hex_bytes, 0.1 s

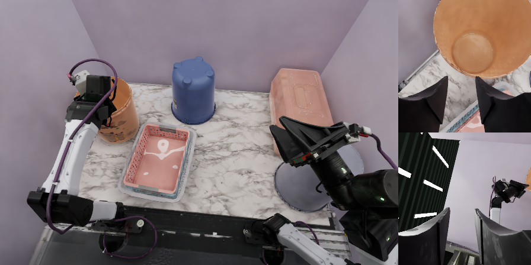R 178 355 248, -49 -28 82, -14 96 25, 38. L -360 633 501, -53 56 64, 76 -3 65, 45. Camera 939, 2 84 54, 100 -2 0

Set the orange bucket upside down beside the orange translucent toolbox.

80080080080080080095182D7CB82782C8007D7721
